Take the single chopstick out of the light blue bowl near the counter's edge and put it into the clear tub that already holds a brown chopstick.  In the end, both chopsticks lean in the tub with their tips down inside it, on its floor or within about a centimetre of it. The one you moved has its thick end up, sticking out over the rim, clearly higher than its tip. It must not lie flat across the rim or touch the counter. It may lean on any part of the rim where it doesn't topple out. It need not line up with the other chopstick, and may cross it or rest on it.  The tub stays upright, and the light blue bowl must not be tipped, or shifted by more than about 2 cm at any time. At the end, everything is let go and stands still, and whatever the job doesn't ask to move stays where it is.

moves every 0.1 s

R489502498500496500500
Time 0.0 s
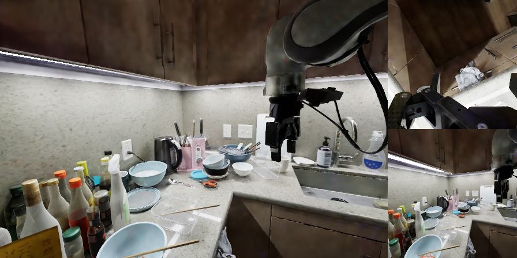C510 R561543352505600497421502439088e631460261

R478505497500493501500
R453510494500485501500
R433514492500479502500
R417517490500474502500
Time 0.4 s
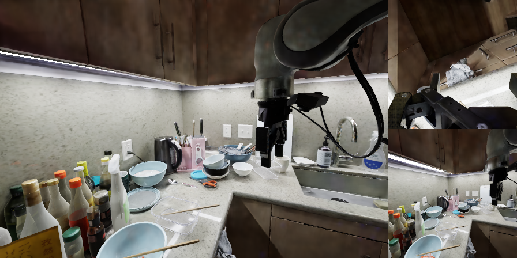C510 R549546349504600499430502429088e629459265

R409519491499472502500
R407519492499471502500
R406519493498471502500
R406519493498471502500
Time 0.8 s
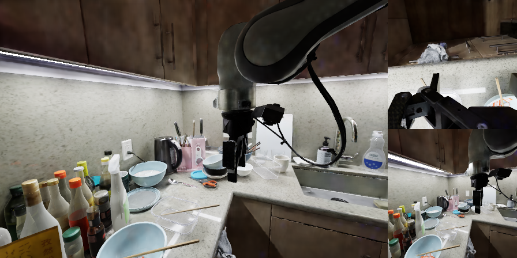C510 R524552345503600501454502411088e617456276

R405519493498471502500
R411518494498473502500
R418516495498475502500
R435512498499481502500
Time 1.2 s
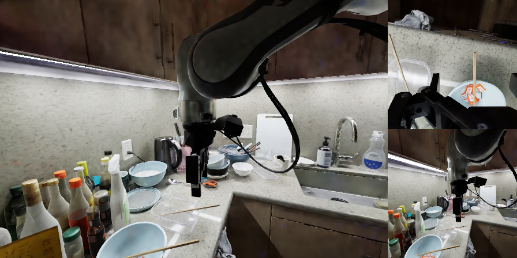C510 R500557342501600500478500402088e602457287

R450508501499485502500
R469504503500491501500
R482500504500494501500
R490498504501496501500
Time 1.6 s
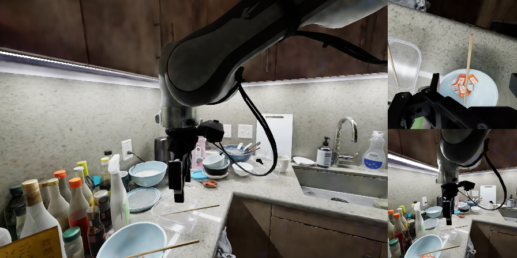C510 R491559341500600499486499401088e595459291

R494497503
R495497503
R496497502
R497498502
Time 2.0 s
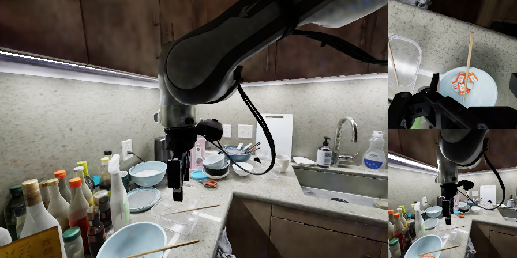C510 R490559342499600499488499401088e594459291

R498500502
R499501502
hold
hold
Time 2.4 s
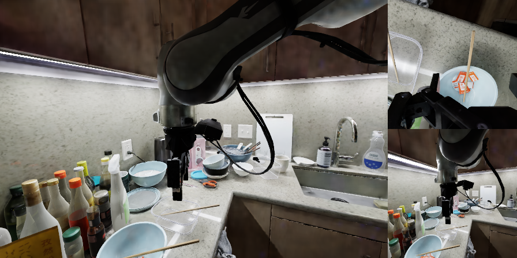C510 R490559342499600500489500401088e594459291

hold
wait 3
R499509498500501499495
R499519496500501499495
R498541492500501499485
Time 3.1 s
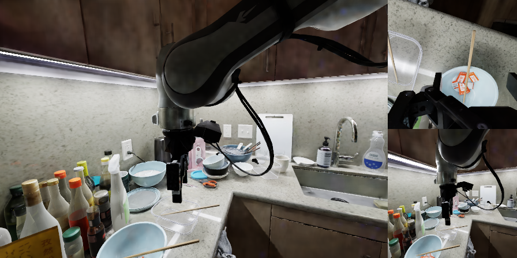C510 R489561342500600500490500401081e593460292

R498560489500502499488
R500571488500503499483
R501573489500504499492
R503565492500504500489
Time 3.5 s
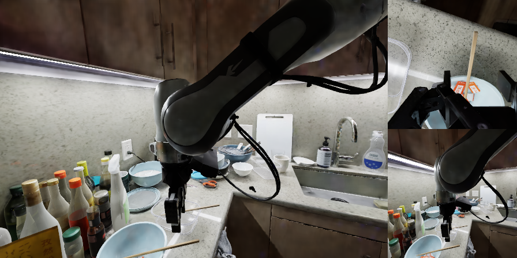C510 R487581339500600500490500401062e586462296

R504556494500503500500
R504544496500503500495
R505535497500503500500
R504524498501503500500
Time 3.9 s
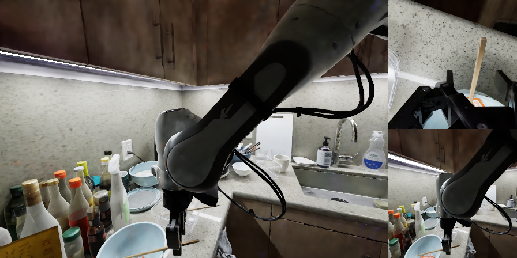C510 R487595339500600499490499401057e580466300

R505516498501503500500
R505508498501503500500
R506503498501503500500
R506501498501503500500
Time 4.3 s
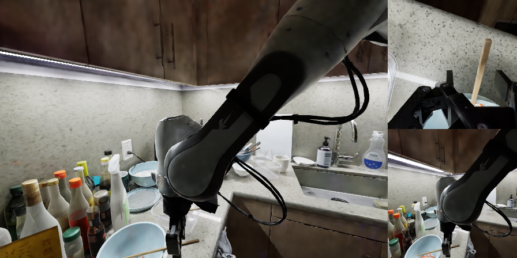C510 R487598339500600499490499400057e578467301

R506501498501503499500
R507501498501503499500
R507501498500504499500
R506500498
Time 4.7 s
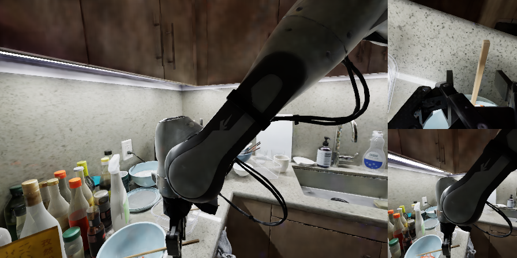C510 R487598338500600499488499401057e578467301

R505499499
R504498500
R503497500
R502497501
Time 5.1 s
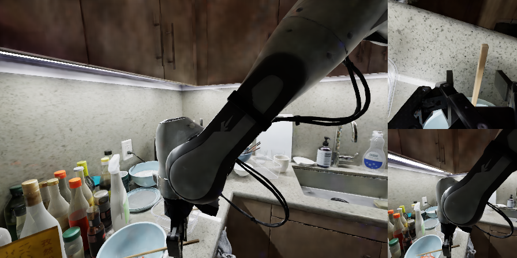C510 R488599338501600499487499401057e579467301

R502497500
R501497500
R501498499
hold
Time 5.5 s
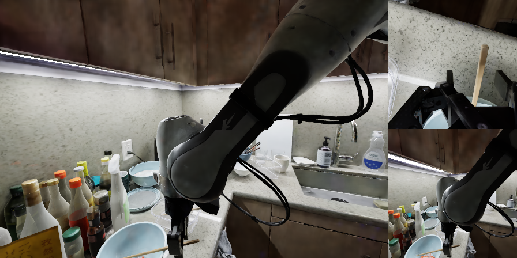C510 R488598338501600500487500401057e579466301

hold
hold
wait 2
R499501500500500500460
R499501500500500500460
